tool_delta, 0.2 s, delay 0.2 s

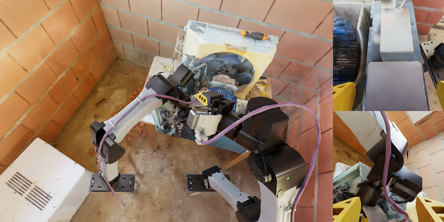R 86 434 246, -67 31 67, 20 -79 58, 52. L 139 635 323, 72 66 -20, -23 -4 -97, 78. Camera 916, 1 88 47, 100 -1 0

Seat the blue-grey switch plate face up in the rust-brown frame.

R500500500500500500501 L498500501500500500460
